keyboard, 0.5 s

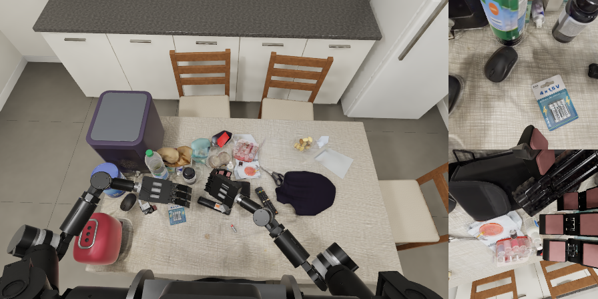R 0 1261 454, -52 86 2, -19 -14 97, 29, tips -27 91 160, -23 139 167, -41 136 122, -38 157 98. L -306 1239 357, 22 67 -71, -62 -47 -63, 115, tips -32 -93 163, 50 -213 208, 42 -241 185, 42 -259 153. Camera 1371, 0 88 47, 100 0 0

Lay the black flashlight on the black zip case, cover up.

R> d3 w5 e1 x1 L> x1
